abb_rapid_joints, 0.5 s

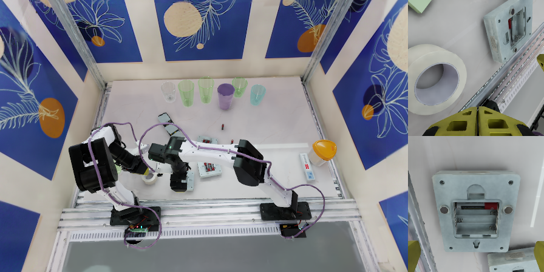R joints 71 131 115 -74 1 -15, 145 116 72, 0 0 -100, 100 -5 0, 93. L joints 17 93 51 -79 30 52, 159 266 84, -28 -61 -74, -31 -68 67, 0. Camera -203 24 971, 52 -1 -86, -3 -100 -1
T_ROB_R: MoveAbsJ [71.4,131.2,115.4,-74.2,0.7,-15.2], vmax, fine, tool0;
T_ROB_R: g_MoveTo 92.5;
T_ROB_L: MoveAbsJ [17.4,93.3,51.0,-79.1,29.8,51.6], vmax, fine, tool0;
T_ROB_L: g_MoveTo 0.0;

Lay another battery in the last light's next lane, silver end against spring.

T_ROB_R: MoveAbsJ [66.4,126.1,111.3,-81.5,4.4,-25.0], vmax, fine, tool0;
T_ROB_R: g_MoveTo 26.2;
T_ROB_L: MoveAbsJ [11.4,90.5,53.7,-81.5,32.6,45.5], vmax, fine, tool0;
